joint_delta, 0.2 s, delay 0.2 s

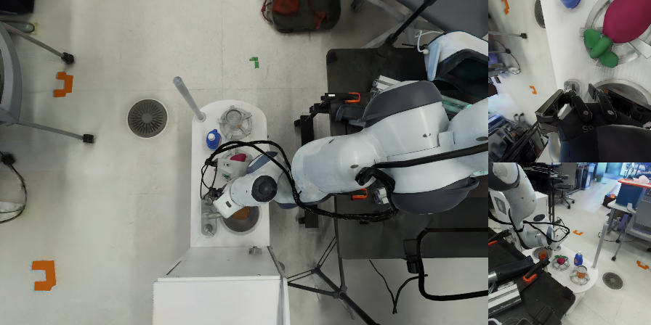R joints 17 92 -9 -70 -25 187 -43, 673 161 54, 42 4 -91, -91 5 -41, 37. Camera 581 166 1035, 0 -13 -99, -100 -3 0

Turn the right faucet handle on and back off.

R485541511570494470482499
